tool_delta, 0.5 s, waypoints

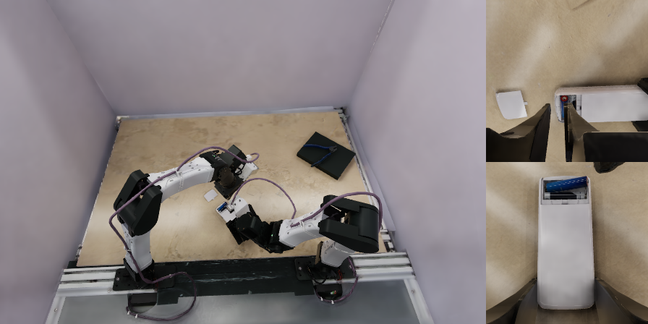R -30 926 346, -54 60 60, 74 0 67, 54. L -73 879 449, 20 96 19, 64 2 -77, 17. Camera 945, -1 83 56, 100 2 0

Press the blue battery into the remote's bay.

R491500499501496499460 L489505507500468497483
